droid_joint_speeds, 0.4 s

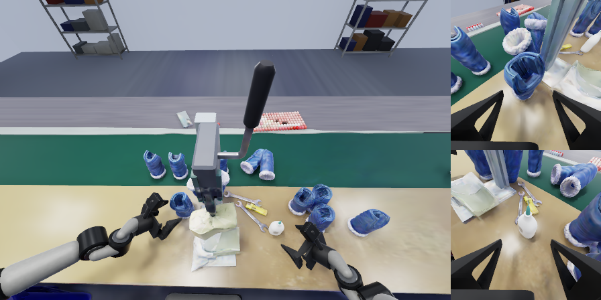R joints -51 67 -108 -63 73 -48 -33, 345 -379 72, 58 58 -58, 71 -70 0, 88. L joints -20 59 -55 -123 41 16 6, 415 52 108, 58 -59 -55, -71 -70 1, 89. Camera 172 -161 739, 65 3 -76, 2 -100 -2

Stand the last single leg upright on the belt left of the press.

[0.00, 0.00, 0.00, 0.00, 0.00, 0.00, 0.00, 0.00, 0.01, -0.27, 0.03, 0.24, -0.08, 0.06, -0.04, 0.00]
